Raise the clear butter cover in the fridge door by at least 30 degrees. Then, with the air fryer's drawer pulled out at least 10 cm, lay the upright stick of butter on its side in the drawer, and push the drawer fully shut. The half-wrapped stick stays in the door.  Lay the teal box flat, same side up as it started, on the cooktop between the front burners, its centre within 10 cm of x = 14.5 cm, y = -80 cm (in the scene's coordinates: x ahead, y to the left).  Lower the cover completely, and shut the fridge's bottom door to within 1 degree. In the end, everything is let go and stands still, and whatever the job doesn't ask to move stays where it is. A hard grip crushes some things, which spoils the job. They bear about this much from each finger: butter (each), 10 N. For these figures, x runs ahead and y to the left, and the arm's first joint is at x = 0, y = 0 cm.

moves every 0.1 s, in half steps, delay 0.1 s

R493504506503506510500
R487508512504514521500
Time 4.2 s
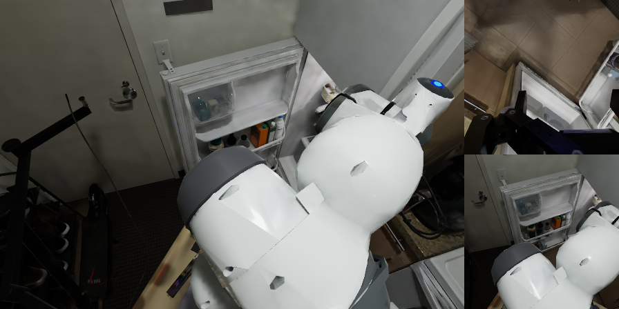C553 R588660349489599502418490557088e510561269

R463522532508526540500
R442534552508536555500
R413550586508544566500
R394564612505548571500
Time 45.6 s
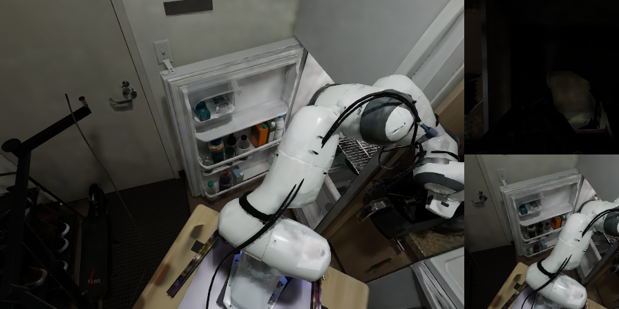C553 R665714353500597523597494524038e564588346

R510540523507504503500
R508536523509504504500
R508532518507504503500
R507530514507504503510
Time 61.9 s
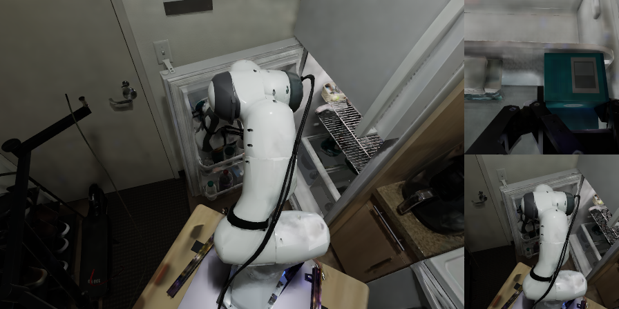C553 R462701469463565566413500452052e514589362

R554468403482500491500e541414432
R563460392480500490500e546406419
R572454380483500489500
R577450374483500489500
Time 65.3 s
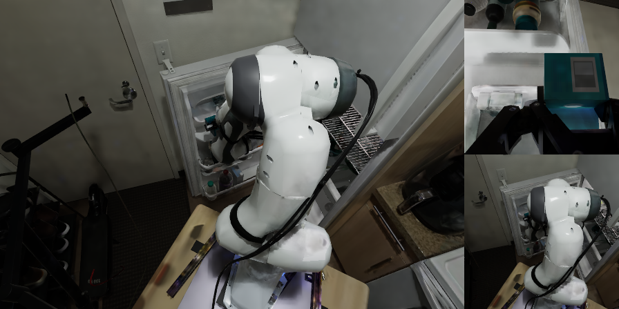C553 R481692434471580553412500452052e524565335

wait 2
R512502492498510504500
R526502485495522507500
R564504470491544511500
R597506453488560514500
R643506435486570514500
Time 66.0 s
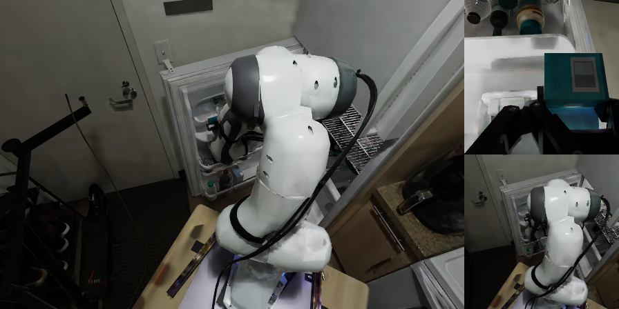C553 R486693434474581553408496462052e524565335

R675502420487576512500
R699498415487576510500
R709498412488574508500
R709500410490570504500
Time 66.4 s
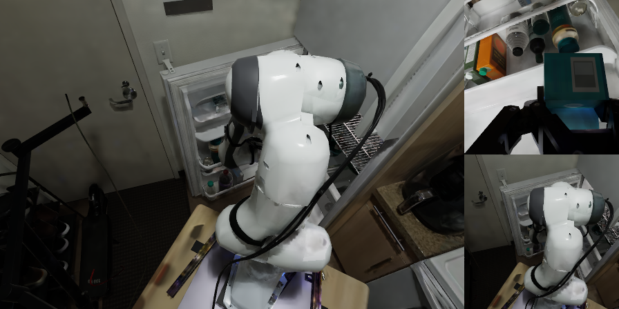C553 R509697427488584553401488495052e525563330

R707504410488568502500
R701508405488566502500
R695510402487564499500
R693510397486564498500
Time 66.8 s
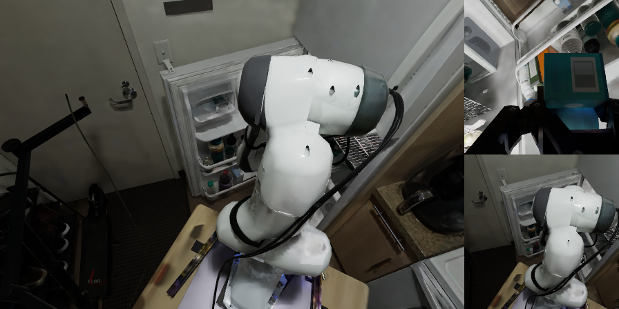C553 R541699417504586550405488528052e529561325

R690510394486560497500
R682510386487558495500
R681510379486556492500
R674512370486552492500
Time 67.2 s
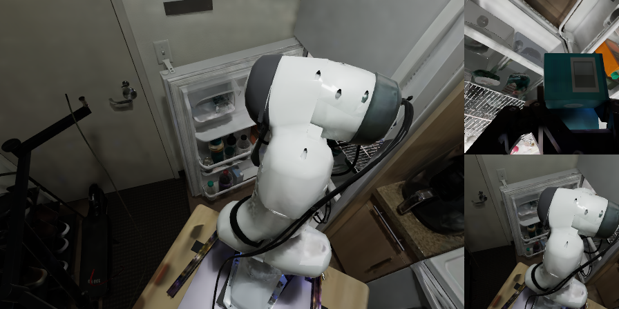C553 R570702404520589541419492557052e532560323

R664514368486550492500
R658516368488548493500
R658518366488548493500
R657518363489546491500
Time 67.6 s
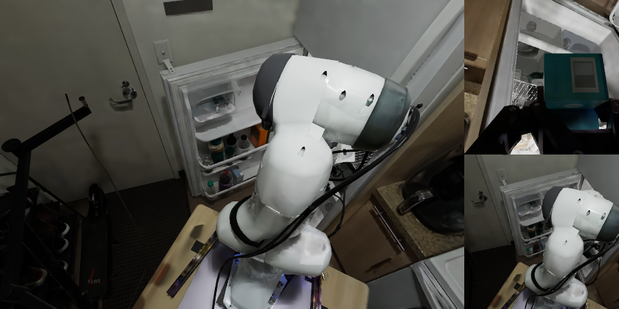C553 R596703384534590529437499577052e535561322

R659516359489544489500
R660514351490544487500
R660512345489542485500
R658512340489540485500
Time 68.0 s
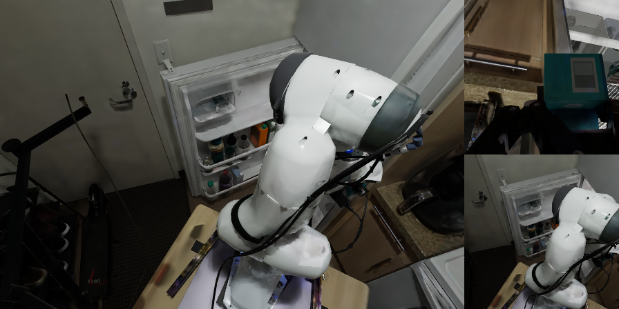C553 R618705364542589516456504590052e542563324

R654510338489538485500
R651510337491536485500
R649508336492536484500
R648508333493536484500
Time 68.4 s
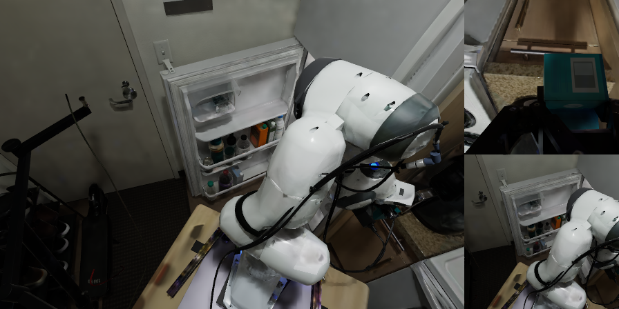C553 R640706341550587503475511596052e552567326

R645508335495536485500
R643508336496536483500
R643508334496536483500
R641508333499534482500
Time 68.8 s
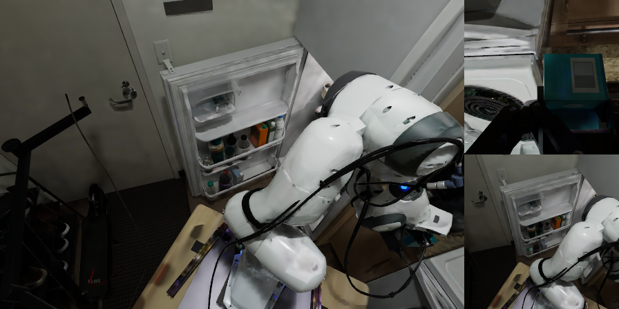C553 R660707317555583492493515599052e564572323

R641508333499534482500
R642508331499534482500
R642508331499534482500
R641510335499532480500
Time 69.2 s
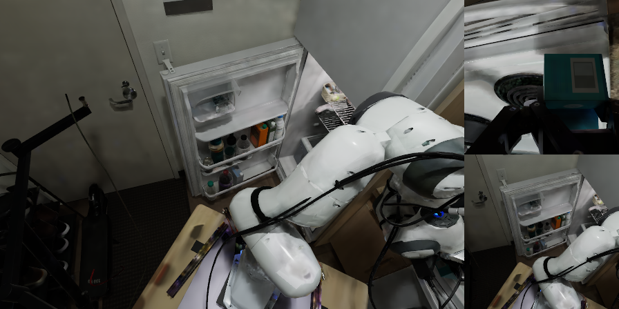C553 R680707292559579481511515598052e576580318

R641512333501532481500
R642514331501534481500
R642514331503534482500
R644516332505538478500
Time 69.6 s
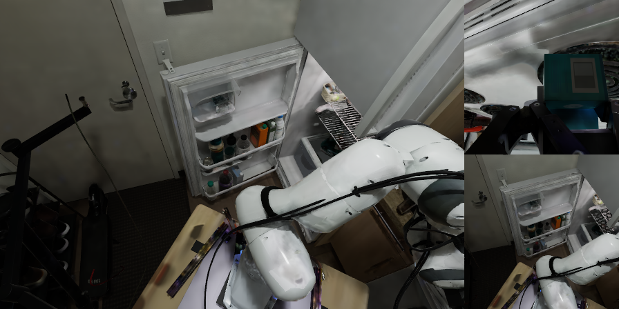C553 R698708267562573471528513595052e588591311

R647518331506542474500
R629534354508544471500
R614552380508544469500
R581568429507532477500
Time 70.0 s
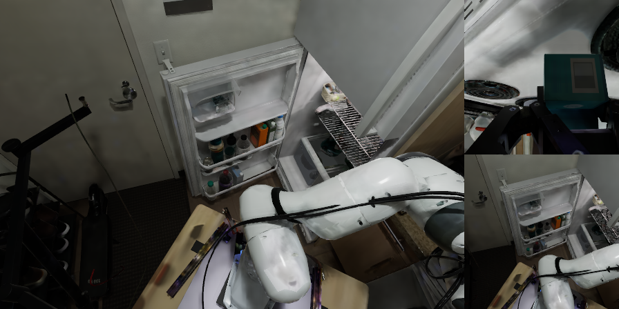C553 R715709243562568461548506587052e597606305

R555578466502520486500
R537566489499510491500
R526548495499506493500
R519520495500504496500
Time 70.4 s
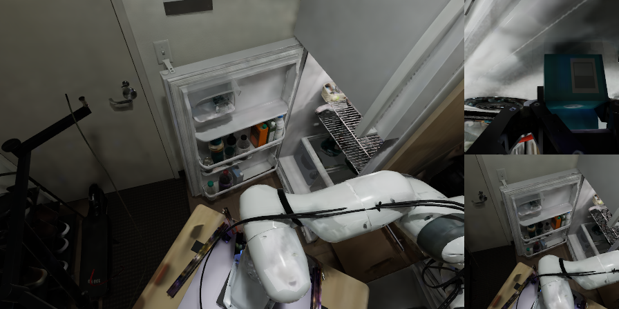C553 R721721237562565456557501582052e602623305

R514502493
R507502494
R503502493
R501502492
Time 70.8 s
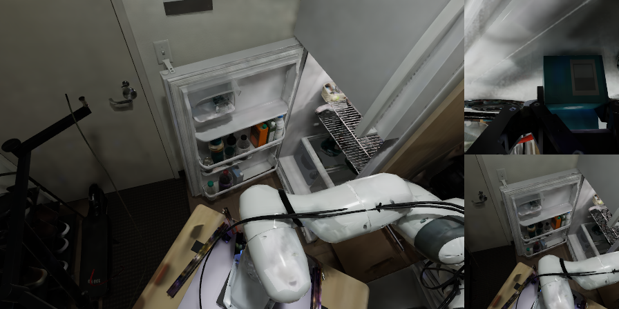C553 R723722237563564456557501582052e603627305

R500502494
R500502496
hold
hold
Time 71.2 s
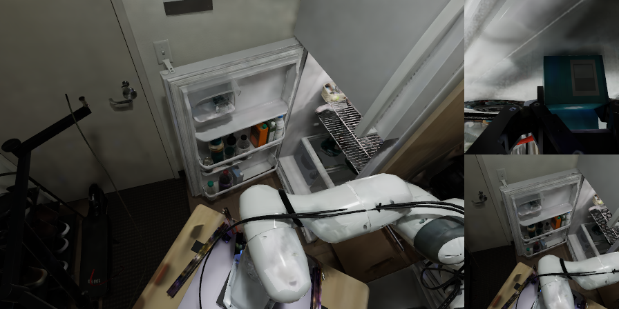C553 R724722236563564456558500582052e603628305

hold
hold
hold
hold
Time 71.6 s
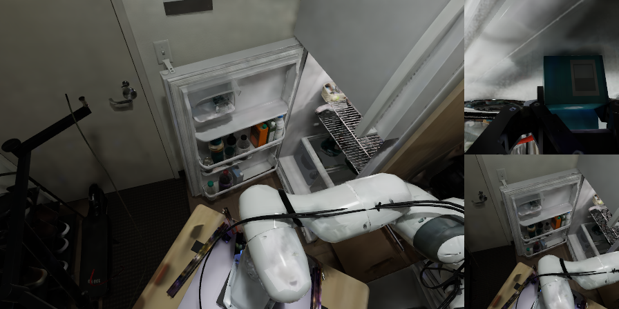C553 R724722236563564455558500581052e603628305

R497502501500500500516
R498502499500500500516
R498500499500500500514
hold
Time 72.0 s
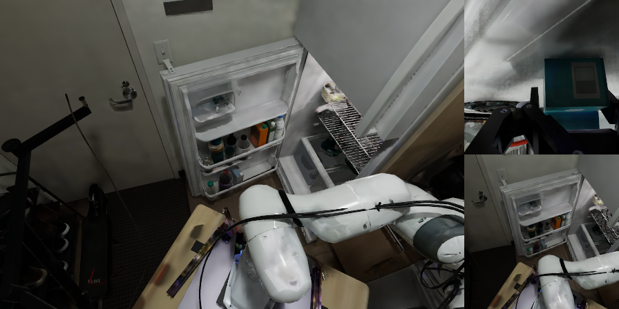C553 R723723236562564455558500581066e603628305

R500494500
R500494500
R502494501
R502494501
R502494501
R501494503
R499496502
R481490516
R460486529
R431470547
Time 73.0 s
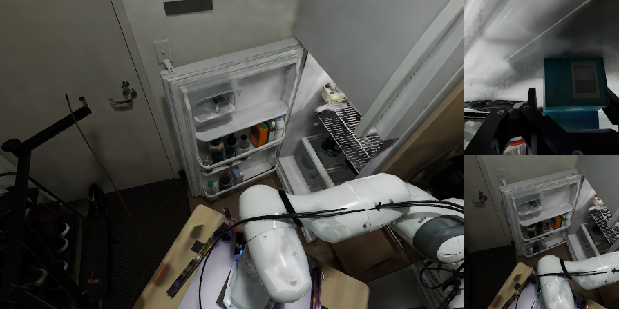C553 R724723236563563455558500582069e603628306

R407458564
R383436580
R365420592504502506500
R347424610508488523460
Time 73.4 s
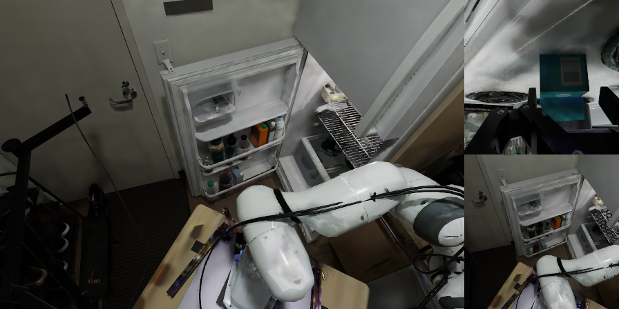C553 R716716244565561454558500582069e600618312

R335432625509472541460
R325442643510460549460
R323450659512452555460
R323450674516450552460
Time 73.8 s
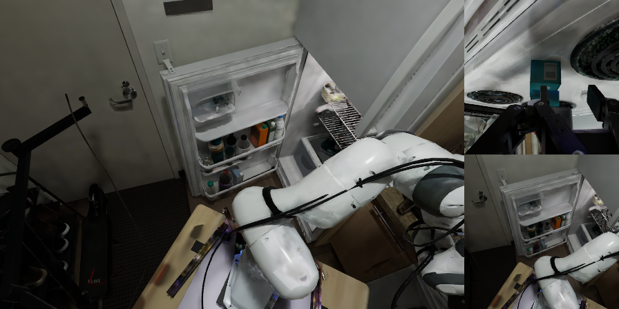C553 R701709257561568459552504585046e591600318

R326450684517446548465
R332444689519444544474
R338438685518442542484
R346428681519438538494
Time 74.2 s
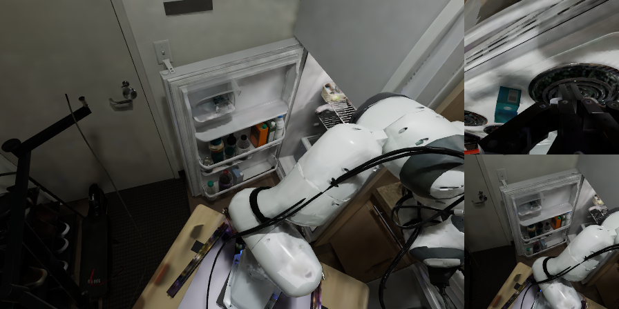C553 R681703282552582477531507595007e574577317

R351422675521434534500
R354416667520432530500
R357410660520430525500
R354408657520430519500
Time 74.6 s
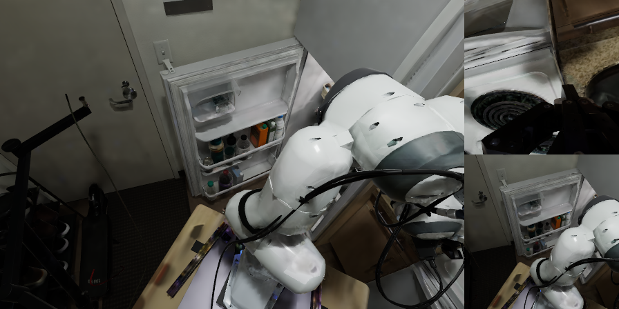C553 R661693312538592501499500600000e552562308

R350410655520430515500
R342418649520434510500
R338424643517436507500
R334430637516440504500
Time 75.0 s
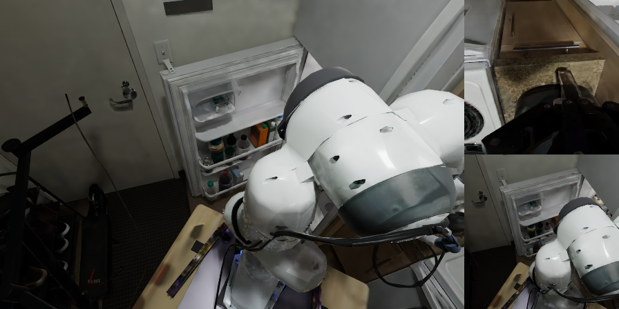C553 R642681336527594520470488595000e534556295

R334436633514442502500
R332440626513446499500
R331446623512448496500
R330450621510452496500
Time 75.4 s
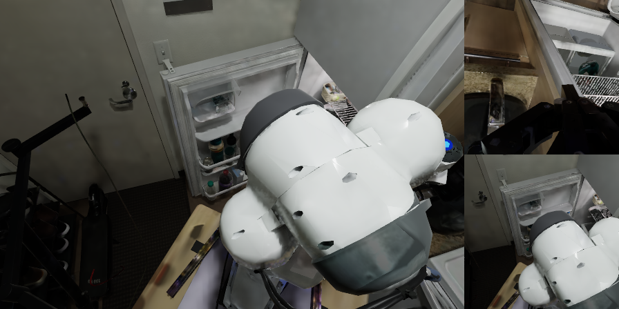C553 R619673358517593533447480582000e522556283

R331454619510454496500
R331458619510458496500
R331460619510462496500
R331464619510464496500
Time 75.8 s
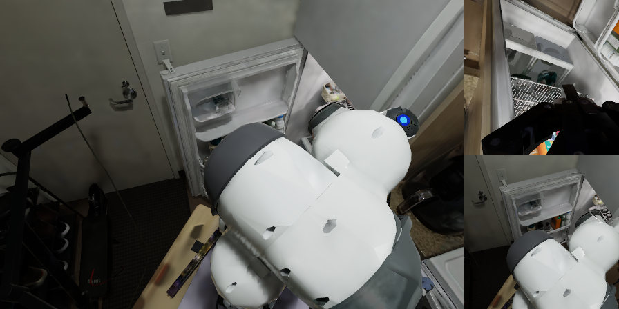C553 R595667378510591541428478566000e517558275

R332466620509466495500
R336468621509468493500
R340472623509470493500
R341474625510470491500
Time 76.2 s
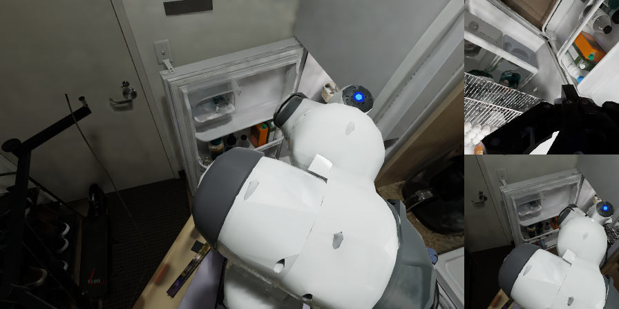C553 R568662396504589546417477550000e517559272

R346476629510468491500
R347480636508468490500
R348484641506468491500
R348488645506468491500
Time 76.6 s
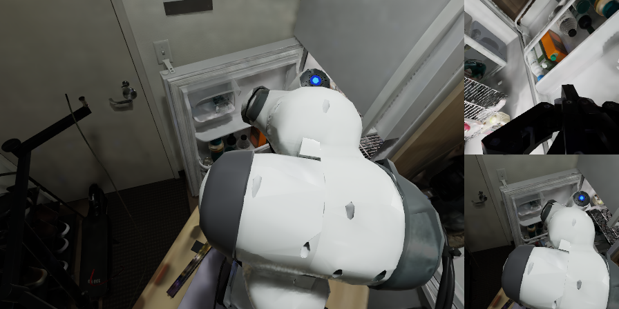C553 R543658412499586551408479534000e519557277

R346490651506466490500
R343492652507464488500
R342496654507462488500
R345498653507458483500
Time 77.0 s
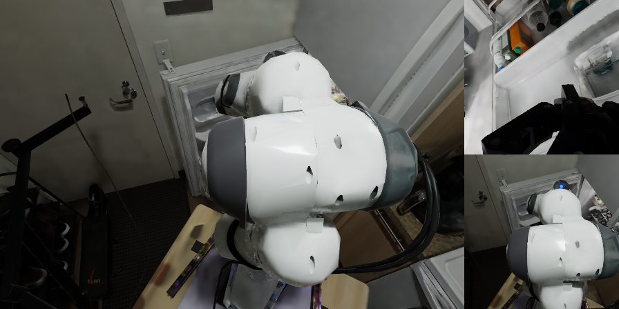C553 R519655430493585553403483515000e519555292

R349502654508456481500
R367506642508454480500
R384508630508452480500
R414510605508456481500
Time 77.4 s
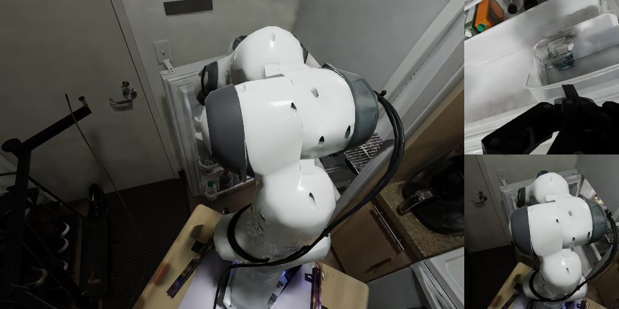C553 R496654448488584553401491493000e518556309

R439508585508460481500
R467506560506472485500
R483504541505482489500
R494502526503490493500
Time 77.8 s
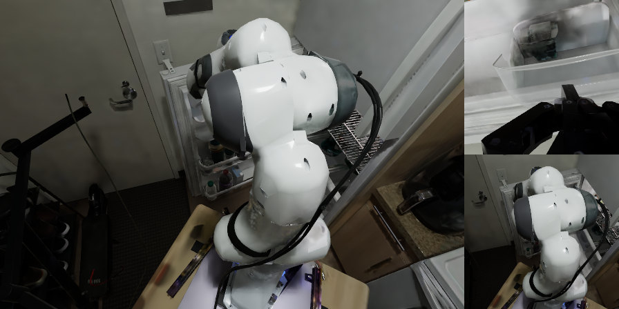C553 R487655457485583553403497477000e517559319

R497500518502492494500
R498500514502494494500
R498500514502494494500
R499502513502494496500
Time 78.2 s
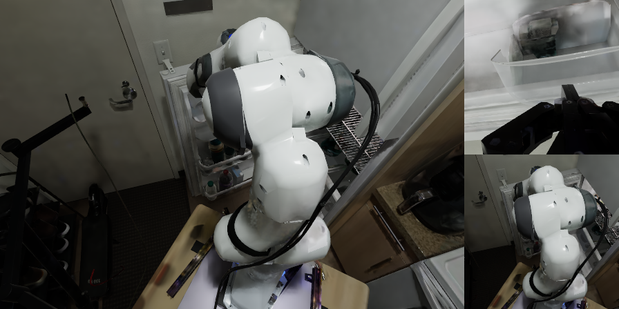C553 R486655459485583554403498475000e517559321

R501504509
R502504505
hold
hold
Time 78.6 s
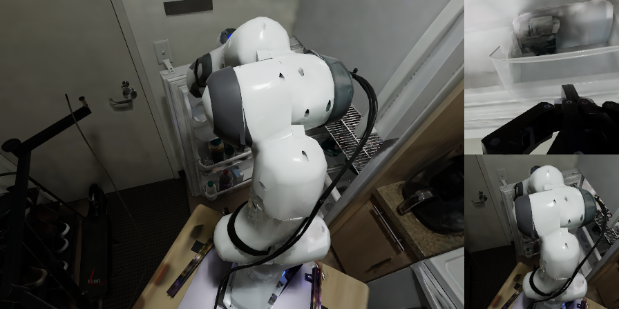C553 R486656460485583553404500473000e517560322

hold
hold
hold
hold
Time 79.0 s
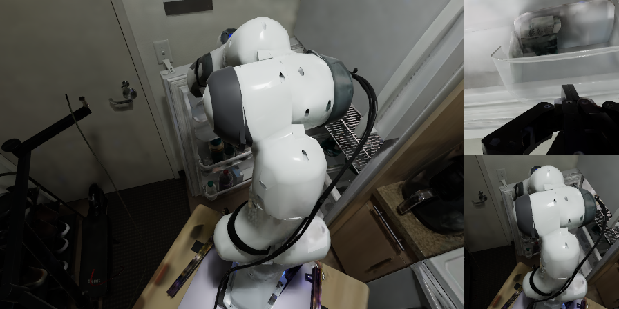C553 R487656460485583553404500473000e517560322

hold
hold
hold
hold
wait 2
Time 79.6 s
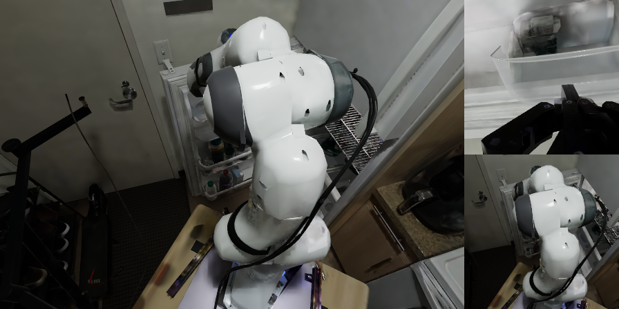C553 R486656460484583554404499473000e517560322

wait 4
R491514511
R483532526
R488556514
R494576504
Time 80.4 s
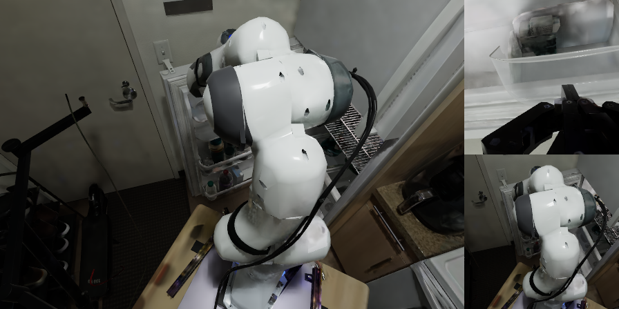C553 R486657461484583554404499473000e517560323

R502590490
R508594475
R508594471
R509594471
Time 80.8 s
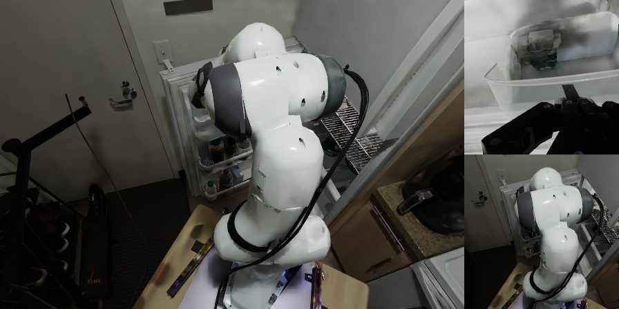C553 R486668459484583554404499474000e517562329

R506596479
R504598484
R500600496
R494602504
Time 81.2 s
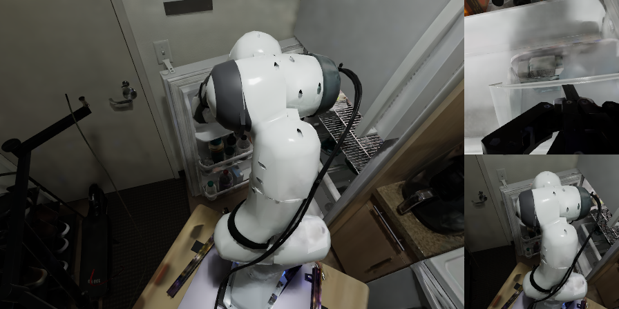C553 R488679456485583554403499474000e517564333

R488600514
R483600521
R478590532
R476580542
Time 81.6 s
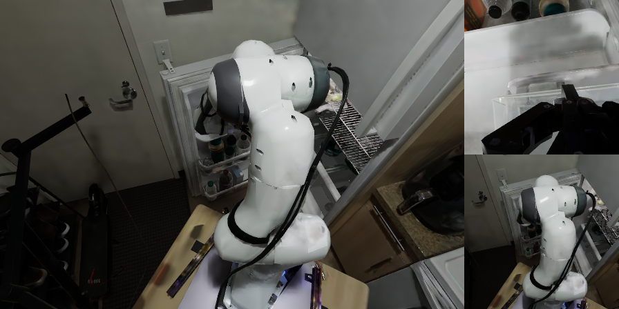C553 R487694455484583553403498474000e516570342

R477566547
R476554549
R479548547
R477544545
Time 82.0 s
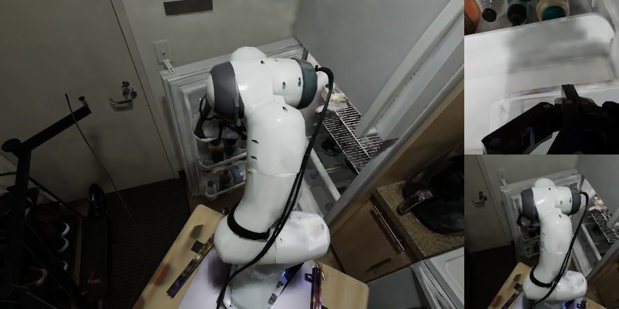C553 R485702458484583553403498474000e515576349

R483534536
R487524527
R492516520
R493512517
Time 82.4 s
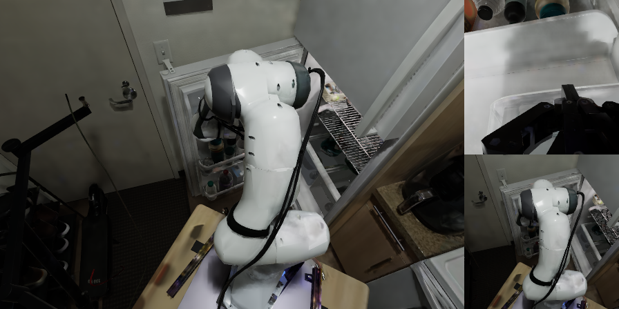C553 R483706462484583553404498474000e513580353

R495510513
R495510513
R494510510
R494508509
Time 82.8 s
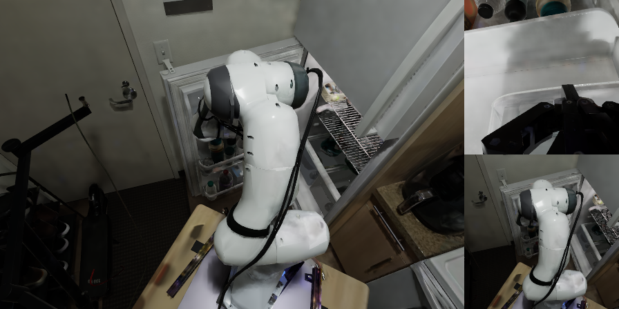C553 R483706463484583554404499473000e512580354

R496506505
R498502504
hold
hold
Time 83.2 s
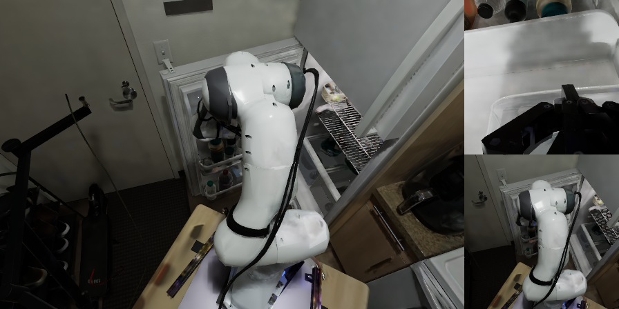C553 R482707463485583554404500473000e511581355

hold
hold
hold
hold
